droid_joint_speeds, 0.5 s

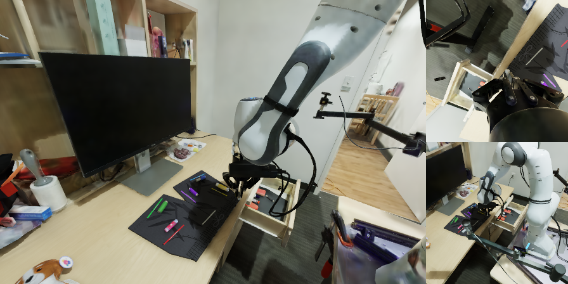R joints -4 18 -3 -145 3 162 45, 446 -63 84, -2 0 -100, 81 58 -2, 12. Camera 277 390 526, 49 -75 -45, -82 -57 6

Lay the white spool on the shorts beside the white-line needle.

[0.38, 0.19, -0.14, 0.29, 0.14, -0.09, 0.98, 1.00]
